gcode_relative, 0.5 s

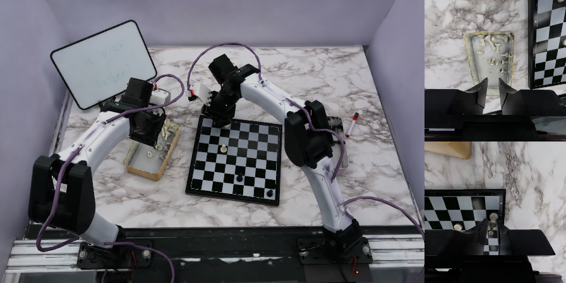R 413 8 38, 5 43 -90, 99 -16 -2, 24. L 314 217 92, 39 -16 -91, -37 -93 1, 29. Camera -169 45 953, 48 -1 -88, -2 -100 1

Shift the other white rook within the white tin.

T1 G91 G1 X0.9 Y-0.7 Z1.8 A-0.4 B-0.4 C0.0 S23.6
T2 G91 G1 X0.0 Y0.0 Z0.0 A0.0 B0.0 C0.0 S29.2
